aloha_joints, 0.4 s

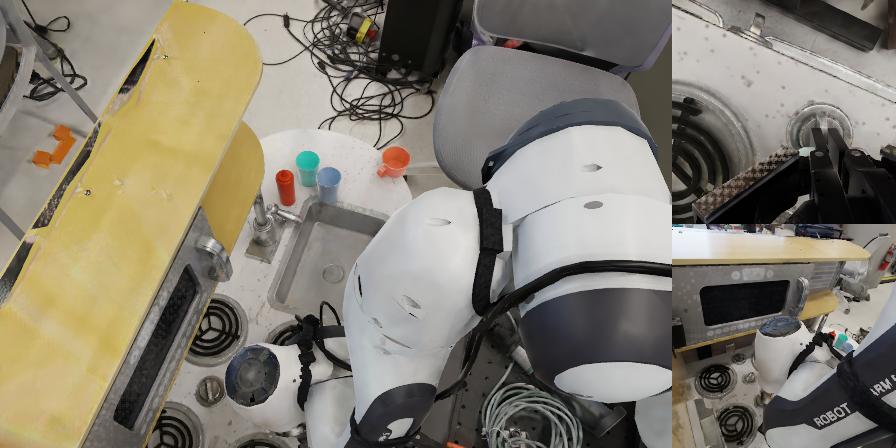R joints 11 52 4 -114 -15 155 3, 489 144 94, -18 -9 -98, -44 90 0, 8. Camera 397 305 1090, 16 -46 -88, -94 -34 0
[0.200, 0.902, 0.069, -1.993, -0.262, 2.707, 0.049, 0.10]

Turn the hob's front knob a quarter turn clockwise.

[0.199, 0.912, 0.067, -1.974, -0.234, 2.686, 0.055, 0.00]
